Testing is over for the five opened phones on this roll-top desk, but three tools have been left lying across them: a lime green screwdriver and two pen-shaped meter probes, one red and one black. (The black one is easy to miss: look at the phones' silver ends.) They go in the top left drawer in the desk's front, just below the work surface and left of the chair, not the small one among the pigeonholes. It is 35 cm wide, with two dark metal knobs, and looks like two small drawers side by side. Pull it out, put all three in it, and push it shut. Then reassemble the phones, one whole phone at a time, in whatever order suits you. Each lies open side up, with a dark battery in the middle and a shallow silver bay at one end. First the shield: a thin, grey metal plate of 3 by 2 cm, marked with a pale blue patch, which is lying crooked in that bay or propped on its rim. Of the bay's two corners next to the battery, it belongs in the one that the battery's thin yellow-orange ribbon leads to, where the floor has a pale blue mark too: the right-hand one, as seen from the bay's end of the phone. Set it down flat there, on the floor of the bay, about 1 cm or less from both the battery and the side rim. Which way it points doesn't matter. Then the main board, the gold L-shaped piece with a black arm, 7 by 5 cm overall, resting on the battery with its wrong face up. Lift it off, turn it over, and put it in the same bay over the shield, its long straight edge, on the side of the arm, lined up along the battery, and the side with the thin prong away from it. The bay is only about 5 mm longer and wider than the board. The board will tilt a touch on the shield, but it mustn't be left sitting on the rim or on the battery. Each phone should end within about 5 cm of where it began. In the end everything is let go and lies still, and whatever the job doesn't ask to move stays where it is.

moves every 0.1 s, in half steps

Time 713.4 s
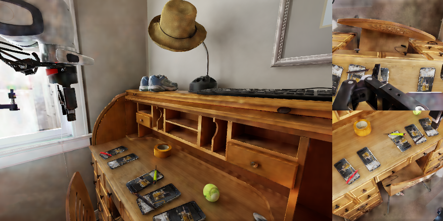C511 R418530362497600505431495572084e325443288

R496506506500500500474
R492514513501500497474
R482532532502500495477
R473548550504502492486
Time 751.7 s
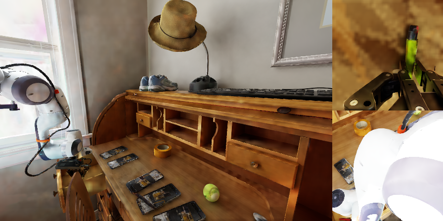C511 R357656449500600501400500497014e366501378

R501498496498500501519
R499492496498500501519
R499484503501500502511
R498460505
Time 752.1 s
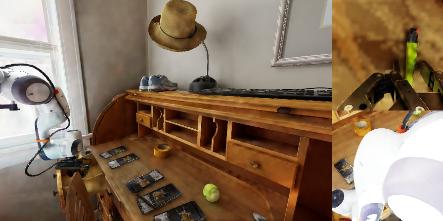C511 R358656448500600499400500497032e366500378

R498438505
R495398504
R495366498
R493336492
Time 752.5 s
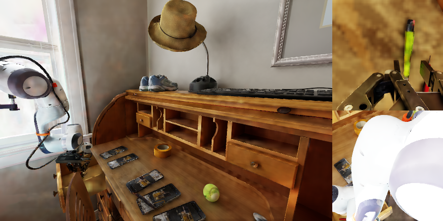C511 R358648450501600500400501497033e367495376

R493318486
R495314479
R495316474
R517340462499490504500
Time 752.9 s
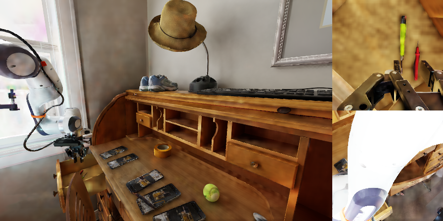C511 R359620451501600500400501498033e367476365

R537362455499484504500
R575402442501474504500
R604432434502466506500
R625456427502460506500
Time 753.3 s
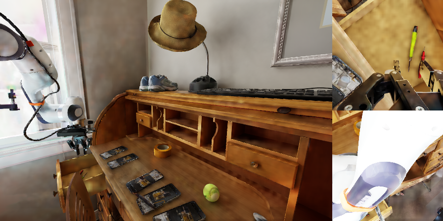C511 R369606446503600499401503489033e368466355

R633468426501458508500e534466433
R634472428503456508500
R629472434503456508500
R625472429504458505500
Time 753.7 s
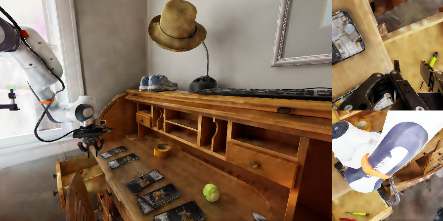C511 R395603433502600498405501468033e376463346

R620476424504460505500
R614480415505466507500
R611484410505470507500
R609488407506472506500
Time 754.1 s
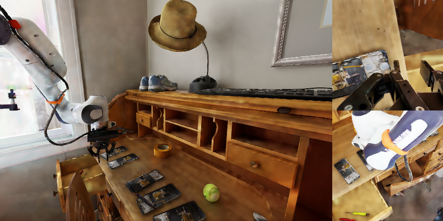C511 R416603418501600497411500454033e381462337

R609490405506472504500
R609490405506474504500
R610490408508474504500
R614490409508474504500
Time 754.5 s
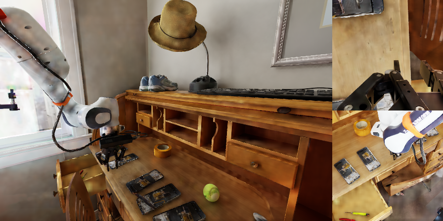C511 R432603404500600497416498445033e386462330

R617492410507474502500
R622494413507474502500e526510459
R625498416507474502500
R628502419508474504500
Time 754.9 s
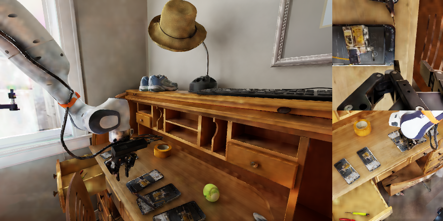C511 R453602384501600496424498435033e390462322

R629506421508474504500
R622510432508476506500
R615512441510478505500
R589512464510482505500
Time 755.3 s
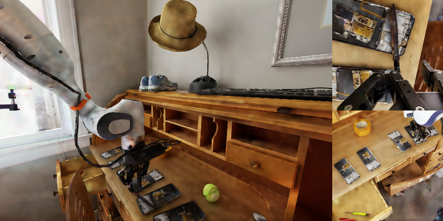C511 R469602369500600496431497428033e394465316

R568510483510484503500
R541508503510488503500
R522506515509492501500
R514504521509494501500
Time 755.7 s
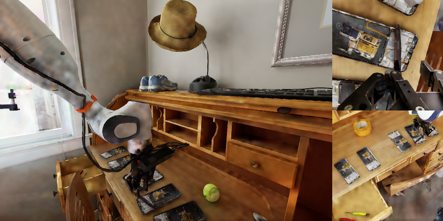C511 R475603366500600496433497426033e397468314

R512502521507494502500
R512502521507494502500
R512502521509494501500
R507504521507496502500
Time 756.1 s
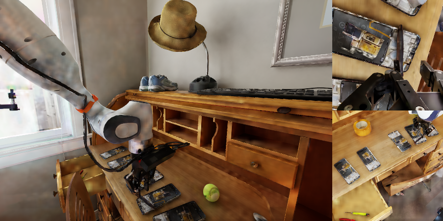C511 R476603367500600497434498424033e398469314

R503504516507498502500
R502502512
R503500508
R501500504
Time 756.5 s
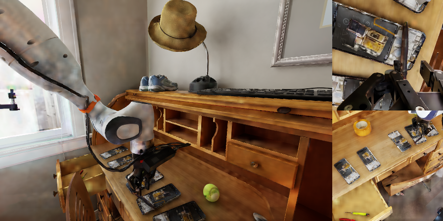C511 R476604368499600500435499424033e398470314

hold
hold
hold
hold
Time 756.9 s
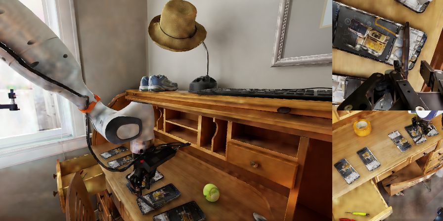C511 R476603369499600500435499424033e399470314

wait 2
R497500497
R500508494
R504516492
R509532488500498500500
R514544485
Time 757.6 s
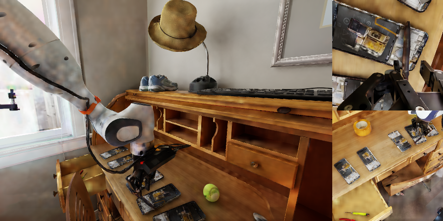C511 R476605369499600501435500424033e399470314

R516550486
R517550488
R518538491497496497500
R517528494494496496500
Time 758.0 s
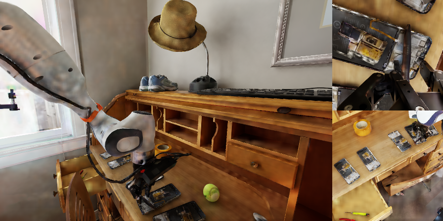C511 R476612368497600502435500424033e402474313

R517516494494494496500
R517508494494496496500
R517504494494496496500
R517502494494496496500
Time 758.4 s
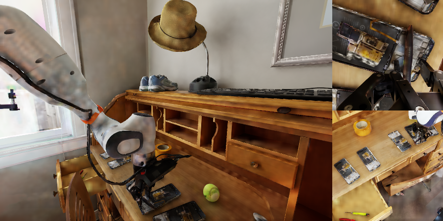C511 R476613368497600503435500424033e403475313

R516502492494496496500
R514502493494496496500
R513504493494496496500
R508504497
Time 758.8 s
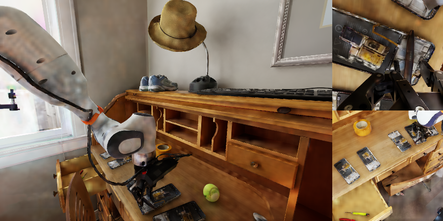C511 R478613367499600501436500423033e403475314

R504502499
hold
hold
hold
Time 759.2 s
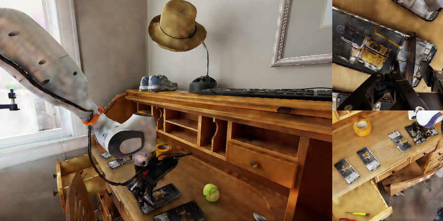C511 R478614367500600500437500422033e403476314

hold
hold
hold
R497498499500502500468
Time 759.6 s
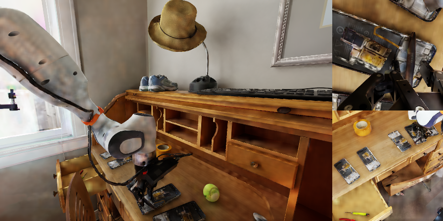C511 R478614367500600500436500423031e403476314

R497498499500500500468
R497498499500500500471
R497498499500500500479
R497498499500500500487
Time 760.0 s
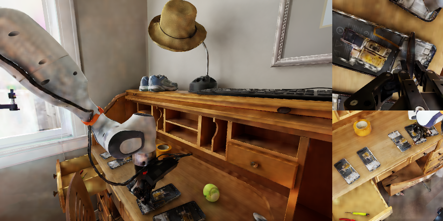C511 R478614367500600500436500423013e403476314

R497498499500500500487
R497498499500500500487
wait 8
R497492499
R497484499
R496466501
R494450502
R474440517501504502490
R454436531499508504490
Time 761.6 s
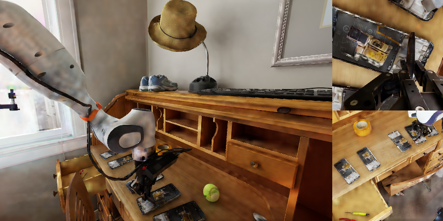C511 R478609368501600499436500423013e401473315

R419448558501512504490
R390460579502516506490
R368474595501520504490
R359480605501522504490
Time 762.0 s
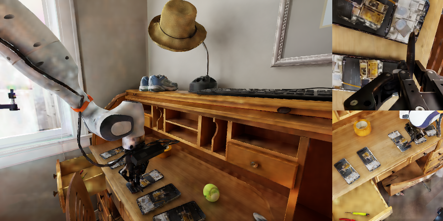C511 R464604379500600499431499428013e395467318

R356484610503524501490
R360484608503524501490
R364482607504526501490
R368482606504526501490
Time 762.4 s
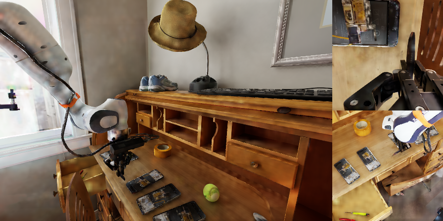C511 R442603396499600498423498436013e388463326

R368482608504526501490
R369482610504524501490
R370482611504524501490
R370482611504524501490e448488556
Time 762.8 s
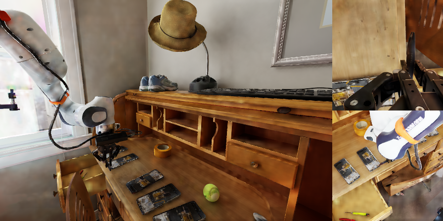C511 R422602412500600499417499444013e382461334

R368484608504528501490e446492557
R369486605503530501490
R367492591502536499490
R363496580502542499490
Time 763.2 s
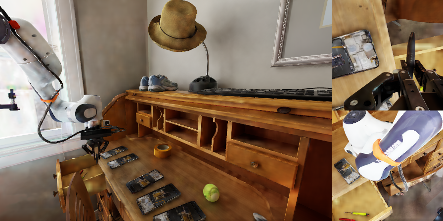C511 R400602427500600499410499457013e375460342

R358502567503552501490
R350506557504558501490
R363524544504556501490
R377538535503552501490
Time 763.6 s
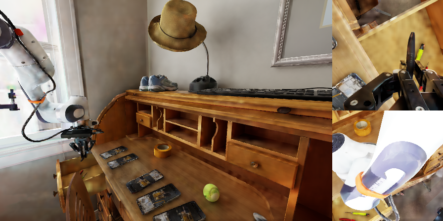C511 R377604435500600499402500482013e368461349

R413574524503540501490
R444608522503528501490
R474648517503516501490
R495676517501508502490
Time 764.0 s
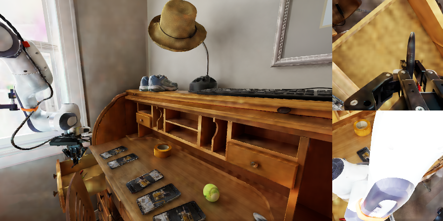C511 R367617435500600500400500496013e365467358

R505690520
R507694527
R507676532
R505658532
